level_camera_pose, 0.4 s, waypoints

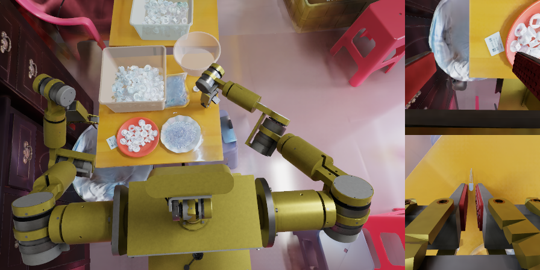R 27 1269 604, -9 99 7, -59 1 -81, 9. L -486 1105 416, -2 100 -3, 100 2 7, 83. Camera 1286, 0 94 33, 100 0 0
R507817401491599507441501419009 L378776354498600497600502507083

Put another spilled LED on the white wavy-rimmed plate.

R507817401491599507441501419000
